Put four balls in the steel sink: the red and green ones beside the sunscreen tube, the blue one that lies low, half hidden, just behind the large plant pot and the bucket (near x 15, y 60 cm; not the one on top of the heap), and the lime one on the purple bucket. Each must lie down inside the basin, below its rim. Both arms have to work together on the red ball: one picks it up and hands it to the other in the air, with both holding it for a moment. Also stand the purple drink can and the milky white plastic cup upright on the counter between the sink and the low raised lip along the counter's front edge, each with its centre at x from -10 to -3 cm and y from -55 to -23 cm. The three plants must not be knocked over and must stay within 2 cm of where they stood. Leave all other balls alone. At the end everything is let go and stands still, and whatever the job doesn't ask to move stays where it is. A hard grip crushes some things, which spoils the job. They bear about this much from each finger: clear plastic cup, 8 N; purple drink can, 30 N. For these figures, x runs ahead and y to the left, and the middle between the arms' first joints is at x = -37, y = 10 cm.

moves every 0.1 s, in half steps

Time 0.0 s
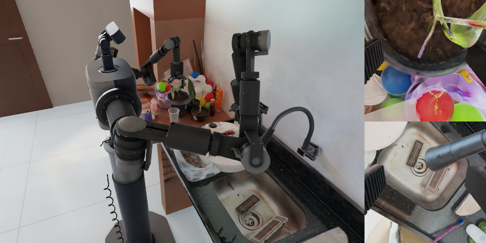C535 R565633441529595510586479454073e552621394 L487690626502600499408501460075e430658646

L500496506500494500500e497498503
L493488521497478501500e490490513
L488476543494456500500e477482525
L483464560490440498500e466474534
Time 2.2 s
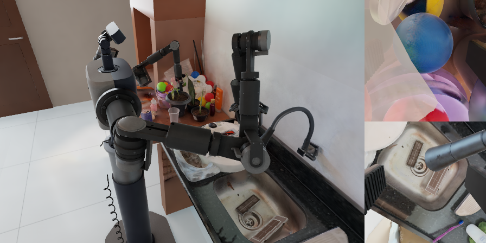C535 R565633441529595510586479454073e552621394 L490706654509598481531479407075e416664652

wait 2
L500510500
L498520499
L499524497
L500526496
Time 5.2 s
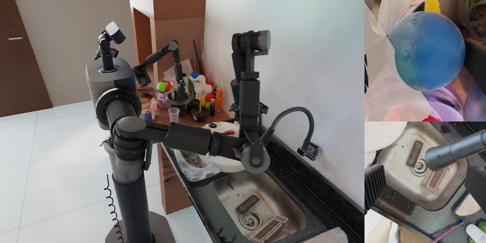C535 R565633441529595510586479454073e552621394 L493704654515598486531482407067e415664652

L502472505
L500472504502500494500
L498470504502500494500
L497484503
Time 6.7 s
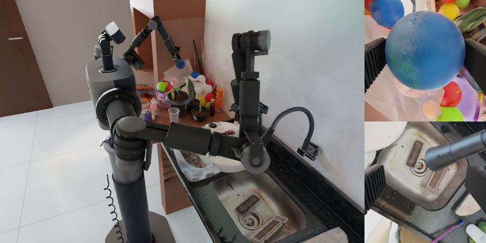C535 R565633441529595510586479454073e552621394 L492654661549587504491510401067e399640666

L481450509513508490500e467470512
L496488505
hold
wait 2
R501500503e499498497
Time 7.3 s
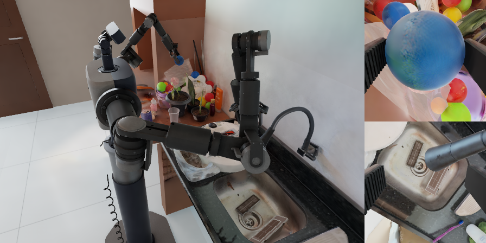C535 R565633441529595510586479454073e552620394 L491650662551586506489513402067e395636667

R502500505499498497500e500494489
R505502509500494496500e499488478
R505504513499492493500e497482466
R504510517498490495500e494476456
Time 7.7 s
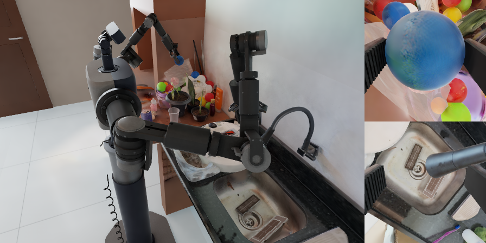C535 R566634444531594511588476459073e551618389 L491650662551586506489513402067e395636667

R499516517500488496500e492472447
R492524514501490498500e488468436
R482534512500490504500e482464429
R473544508501492509500e478464423
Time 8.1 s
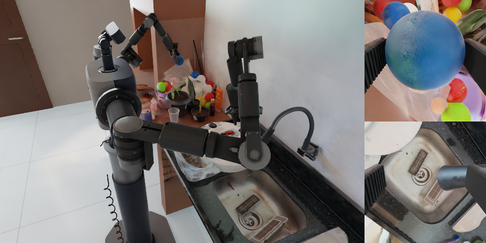C535 R562640449529594516592478467073e548612376 L491650662551586506489513402067e395636667

R462554502505496515500e471466419
R451560497509500521500e466468412
R442562493510506528500e457468410
R435560490513510531500e453470411
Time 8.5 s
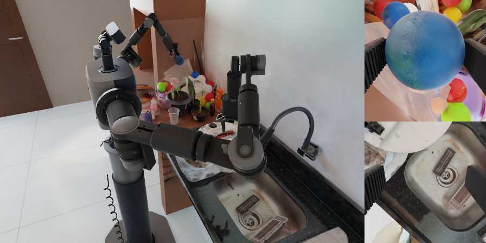C535 R552651451514596522594494467073e542606361 L491650662551586506489513402067e395636667

R432552491518518536500e447476410
R433544494520524539500e443482413
R438534498522530540500e440486416
R445522503524534541500e439492422
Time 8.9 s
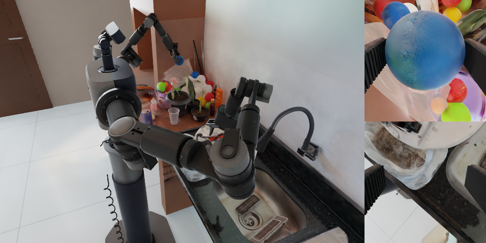C535 R537660452492593537585526454073e531602344 L491650662551586506489513402067e395636667

R458510506525536539500e439496429
R473504508525538539500e440500436
R484498508524538536500e442504443
R497494507522538531500e449506450
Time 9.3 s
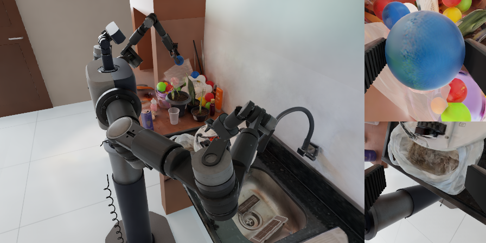C535 R530661455479577560556560442073e518602330 L491650662551586506489513402067e395636667

R504494506518534525500e454508459
R507494503515526521500e465506470
R508494501511520515500e474504478
R507498499505512509500e484504487
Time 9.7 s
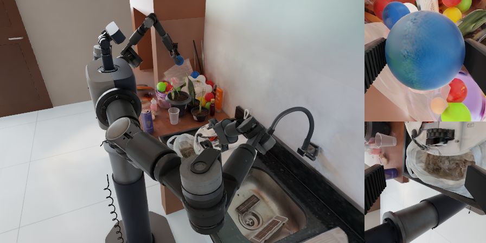C535 R531659456481569570537571440073e512603324 L491650662551586506489513402067e395636667

R503498499503504503500e493502495
hold
hold
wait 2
L508500490500504500500e507498499
